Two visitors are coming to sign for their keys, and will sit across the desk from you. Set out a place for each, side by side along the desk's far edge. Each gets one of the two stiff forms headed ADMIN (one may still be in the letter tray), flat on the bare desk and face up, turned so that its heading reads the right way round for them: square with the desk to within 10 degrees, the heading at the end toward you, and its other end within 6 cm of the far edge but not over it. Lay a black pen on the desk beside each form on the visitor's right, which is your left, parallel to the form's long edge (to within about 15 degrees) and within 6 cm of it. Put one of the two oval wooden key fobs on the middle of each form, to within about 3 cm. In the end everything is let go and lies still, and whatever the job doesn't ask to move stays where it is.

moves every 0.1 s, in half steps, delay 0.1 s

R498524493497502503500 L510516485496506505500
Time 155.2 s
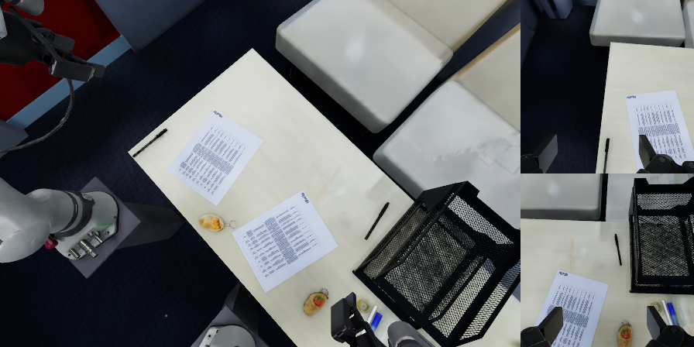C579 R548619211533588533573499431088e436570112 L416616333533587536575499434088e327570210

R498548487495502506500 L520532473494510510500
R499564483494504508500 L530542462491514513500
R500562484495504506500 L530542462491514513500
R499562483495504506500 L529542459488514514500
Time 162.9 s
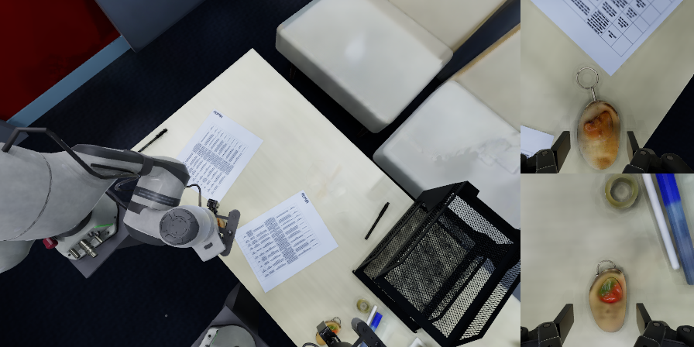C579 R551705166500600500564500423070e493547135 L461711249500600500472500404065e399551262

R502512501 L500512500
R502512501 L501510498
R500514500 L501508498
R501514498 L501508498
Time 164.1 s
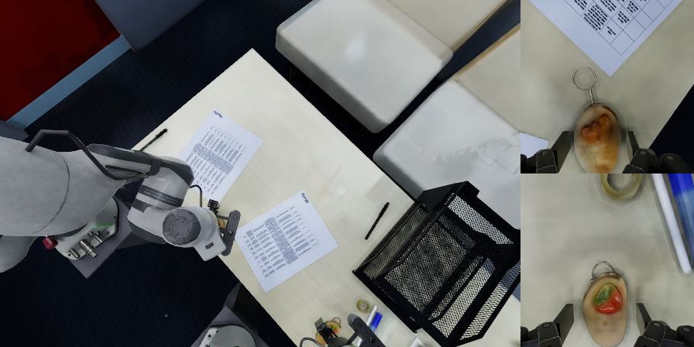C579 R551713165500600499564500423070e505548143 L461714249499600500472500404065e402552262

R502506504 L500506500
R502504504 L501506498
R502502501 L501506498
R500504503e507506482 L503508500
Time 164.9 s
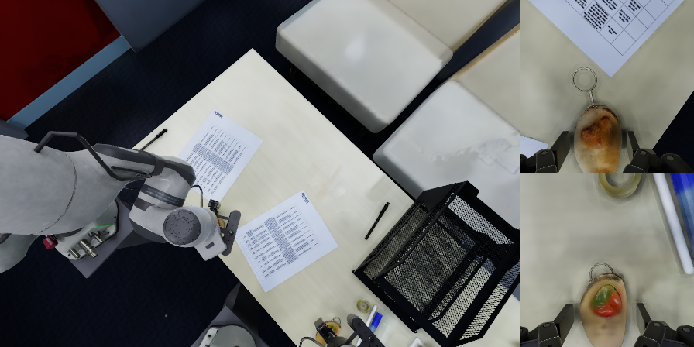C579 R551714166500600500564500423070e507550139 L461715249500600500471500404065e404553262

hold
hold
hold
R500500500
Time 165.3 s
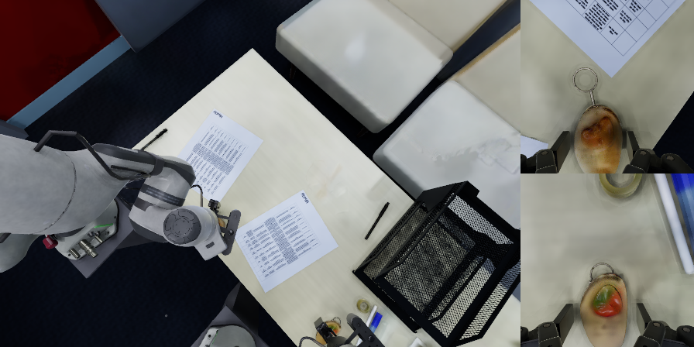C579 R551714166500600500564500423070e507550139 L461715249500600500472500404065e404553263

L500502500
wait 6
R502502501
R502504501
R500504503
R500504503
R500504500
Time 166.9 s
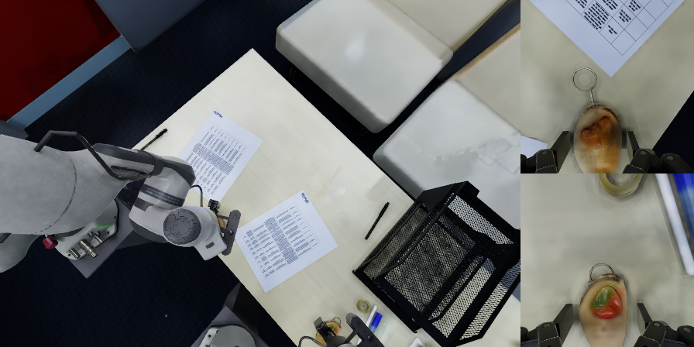C579 R551715166501600500564499423070e508551138 L461715249500600500472500404065e404553263

R500498500
hold
hold
R498502499
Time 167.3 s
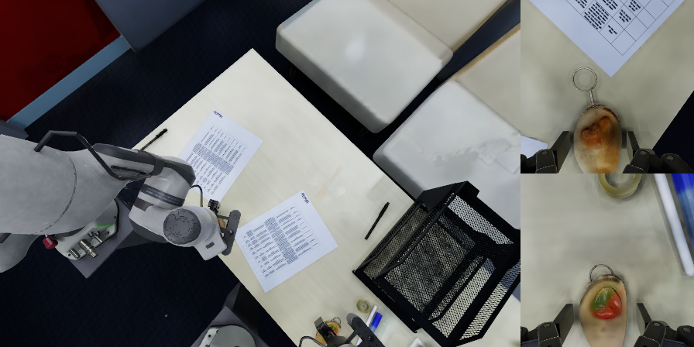C579 R551715166501600500564500423070e508551138 L461715249500600500472500404065e404553263

hold
hold
hold
hold
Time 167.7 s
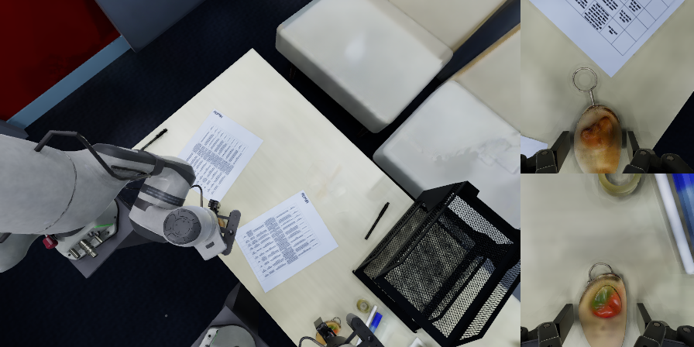C579 R551715166500600500564500423070e508551138 L461715249500600500472500404065e404553263

hold
hold
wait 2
R499494502500500500460 L500496500501502498460
R499488502500500500460 L500492500503502500460
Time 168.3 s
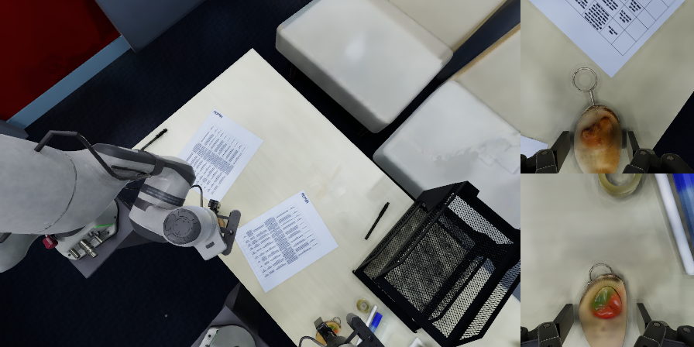C579 R551715166500600500564500423067e508551138 L461715249500600500471500404062e403553263

R500500500 L500500500500500500500
R500500500500500500510 L500500500500500500510
R495492503502500501517 L500498497500500500511
R494496500502502501518 L497496497500500500511
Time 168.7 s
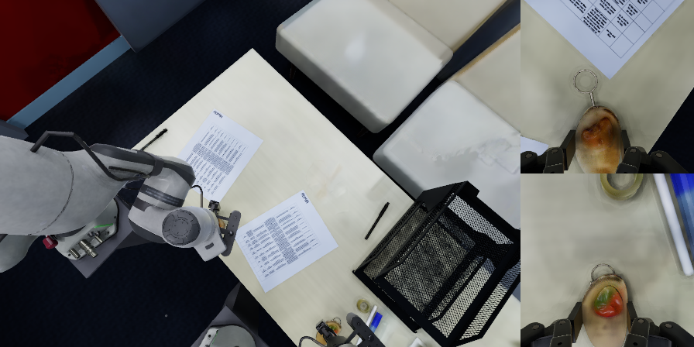C579 R551714167501600500564500423052e507550140 L461714248501600500471500404058e403553262

R494500495500500500515 L498496499
R498502499500500500506 L498496499
L500496500
L498496499
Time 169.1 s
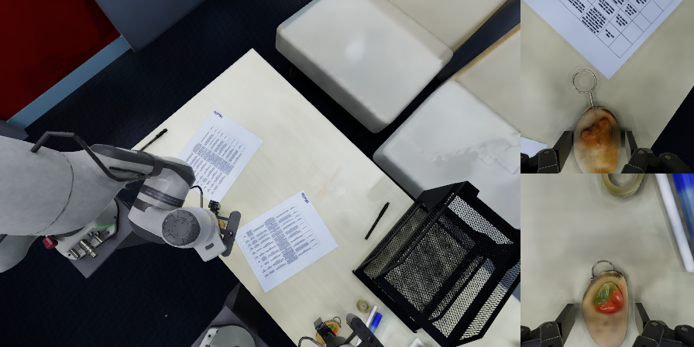C579 R551714166500600500564500423067e506549140 L461714248501600500471500404062e403552262

L498496499
hold
hold
hold
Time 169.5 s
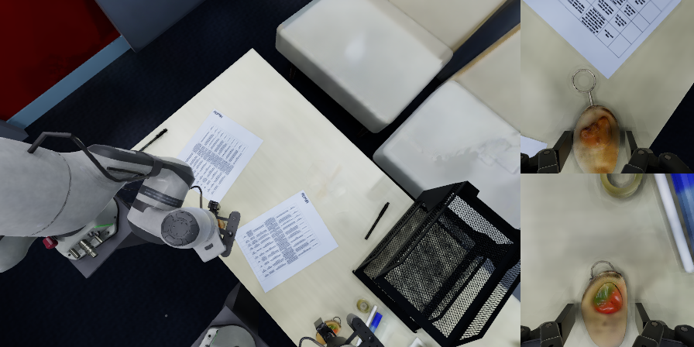C579 R551714166500600500564500423067e506549140 L461714248501600500471500404062e402552262

hold
L500498500
R500498500 L500498500500500503500
R500498500500500500460 L499498502500500503460
R498500499500500500460 L502500501500500500460
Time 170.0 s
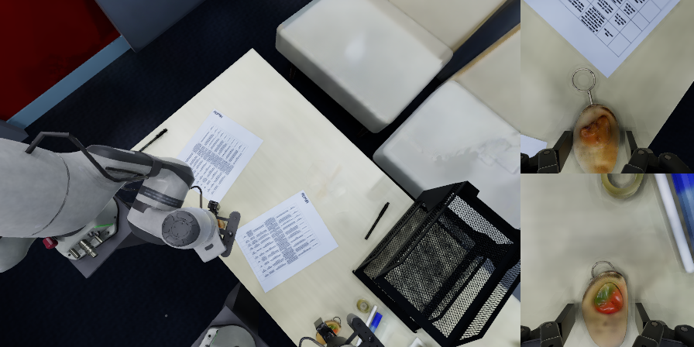C579 R551713166500600500564500423064e506549140 L461714248500600500471500404059e402552262

R498500499500500500460 L500500500500500500460
R500500500500500500460 L500500500500500500460
R502500501500500500460 L500502500500500500460
R502500501500500500460 L500502500500500500460
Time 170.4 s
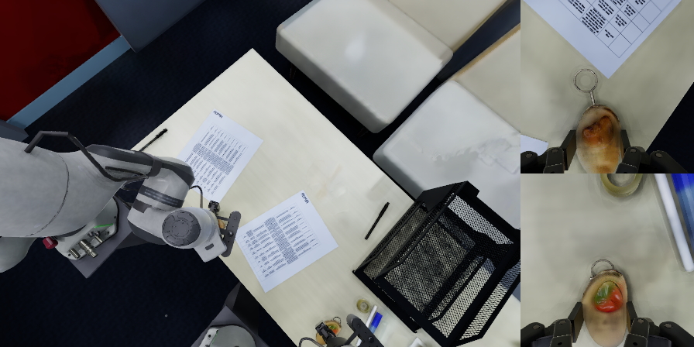C579 R551714166500600500564500423049e505549141 L461714248500600500471500404051e402552262

R502500501500500500460
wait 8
R510482513 L500476500
R521466525 L500452500
R523454538 L498444527
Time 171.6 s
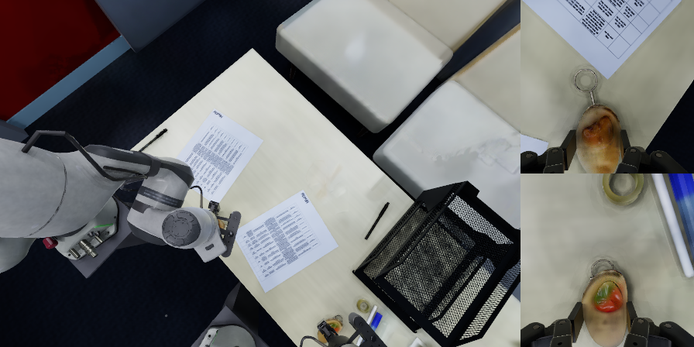C579 R553711168500600501563500423049e503549141 L462710248500600499471499404051e399551262

R520452548e460494474 L495456549
R512462566e478498473 L495484564
R504474572e494498495 L498496564
R487494568 L498498564
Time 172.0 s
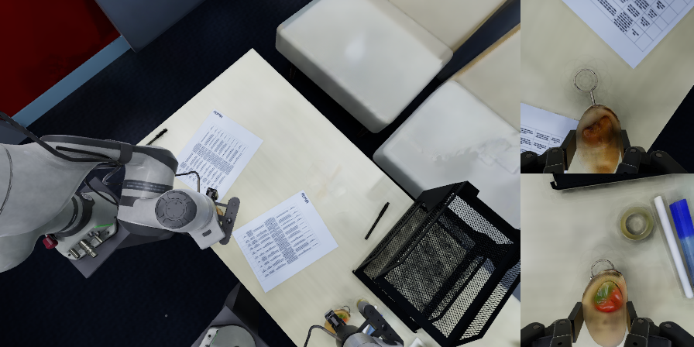C579 R556704180500600501564501423049e499547142 L461705260500600500471500404051e391547261

R485504561 L500498565
R491500560 L501498567
R489500559 L500498565
R482502558 L501498564
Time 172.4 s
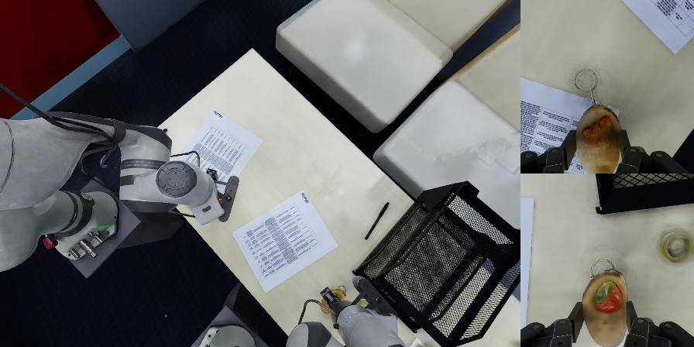C579 R552704194500600500564500423049e501547149 L461705274500600500471500404051e391548265

R479502556 L500498565
R475500555 L500498565
R473500553 L500498565
R467500551 L500498565
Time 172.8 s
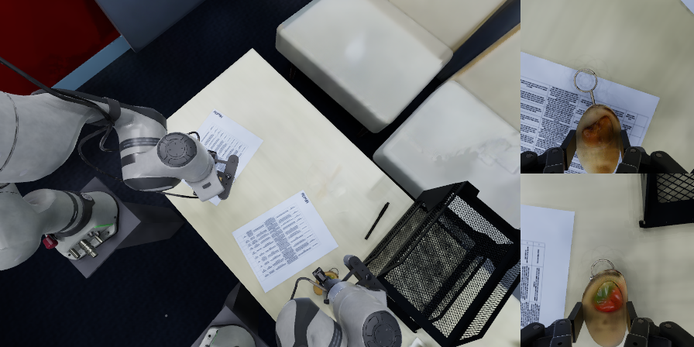C579 R547704207499600500564501423049e500546156 L460705288500600500471500404051e391548269

R464502548 L501500567
R460502544 L501500567
R458502543 L501498567
R457502542 L501508551
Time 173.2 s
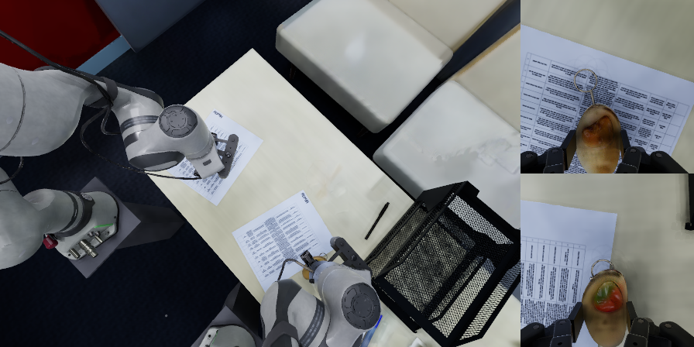C579 R538704217499600500564500423049e498546162 L460705302500600500472500404051e393550274

R457502542 L500522537
R455502543 L503518515
R459500542 L505504507
R478500523 L503492500
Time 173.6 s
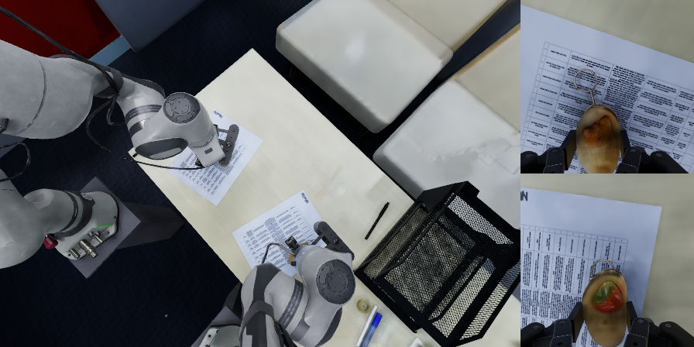C579 R528704227500600500564500423049e495546168 L460708307500600500471500404051e395552278

R484502515 L500494497
R481502516 L498496499
R478502523 L500496500
R486502517
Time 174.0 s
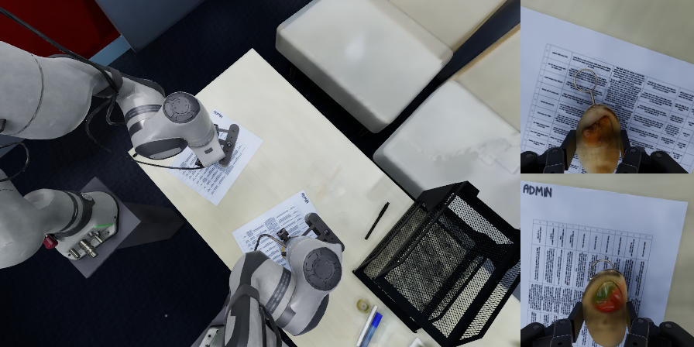C579 R523704231500600500564500423049e490546172 L460708307500600500471500404051e395552278

R498502506e463502529
R499508504e454506539
R497512503
R492512506
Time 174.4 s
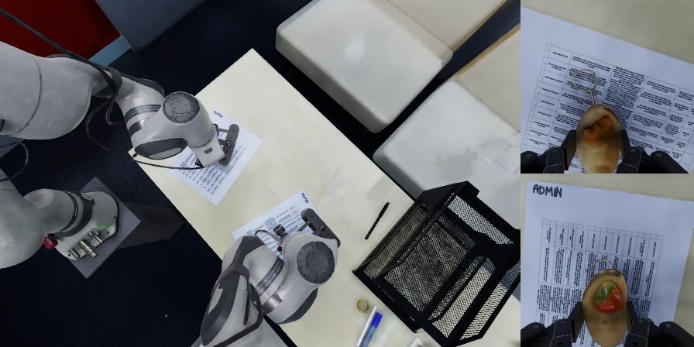C579 R522705233500600500564500423049e483547178 L460708307500600500471500404051e395551278

R496510505
R500512503
R496512505
R499508502
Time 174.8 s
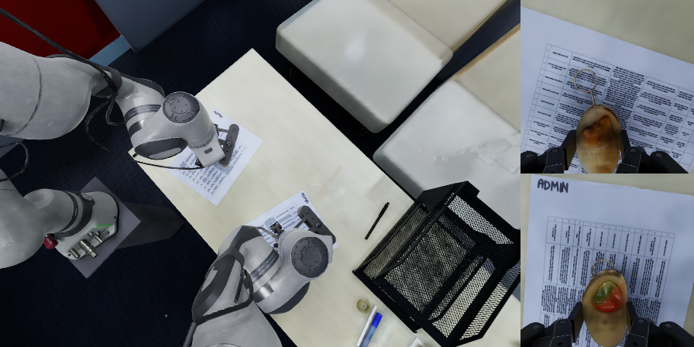C579 R520707235500600500564500423049e479548182 L460708307500600500471500404051e395551278

R503504497
R505502494
R505502494
R504502495
